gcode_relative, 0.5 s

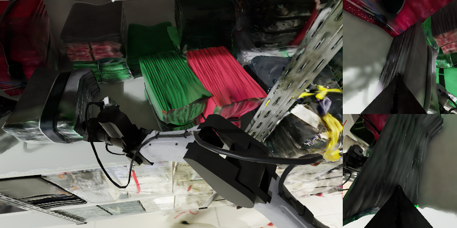R 403 240 56, 52 81 -29, 35 -51 -79, 0. L 464 430 110, 63 -39 -67, 18 -76 62, 0. Camera 53 7 574, 57 -7 -82, -11 -99 1

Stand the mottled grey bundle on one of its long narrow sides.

T1 G91 G1 X3.9 Y-19.1 Z-10.0 A-1.4 B0.9 C-1.0 S0.0
T2 G91 G1 X-3.3 Y-48.1 Z32.1 A-1.5 B-3.3 C-4.7 S0.0
